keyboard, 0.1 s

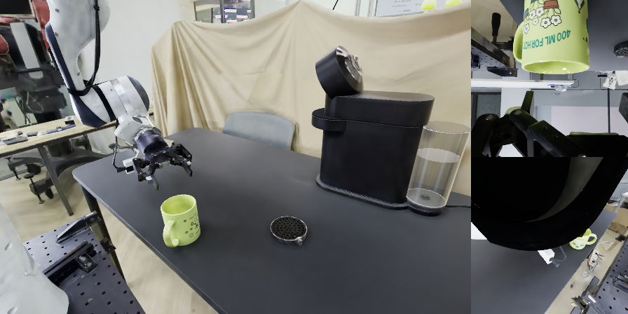R -177 311 553, 55 47 -69, 79 -1 62, 84. Camera 446, -3 42 91, 100 7 0

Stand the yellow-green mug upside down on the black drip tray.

> a4 f8 w1 k1 l1
